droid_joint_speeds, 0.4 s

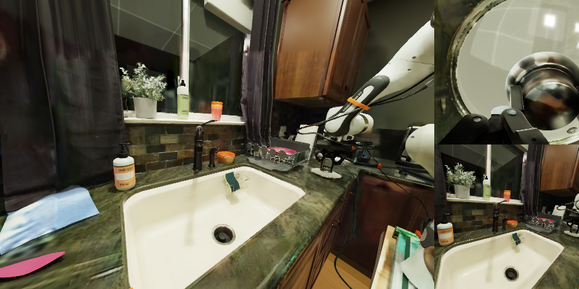R joints 88 -6 -132 -141 -22 151 50, 367 -354 55, 1 -15 -99, 97 23 -3, 43. Camera 118 598 305, 81 -54 -21, -54 -84 6

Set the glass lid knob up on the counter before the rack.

[0.00, -0.01, 0.00, 0.01, -0.01, -0.02, 0.01, 0.97]
